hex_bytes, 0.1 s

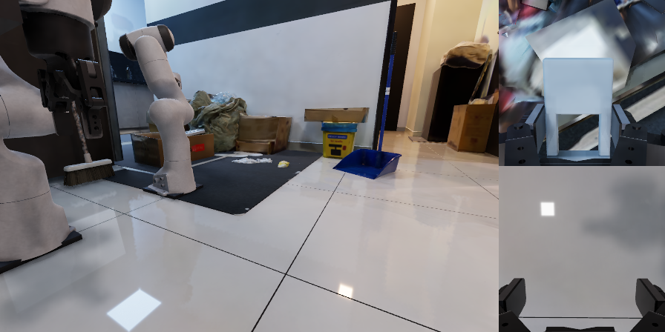R -271 31 353, 1 100 0, -87 0 49, 85. L -486 94 1496, -3 100 0, 90 3 43, 47. Camera 347, 0 24 97, 100 0 0

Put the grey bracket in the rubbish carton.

8008008008008008000048907918248058027CBEB7
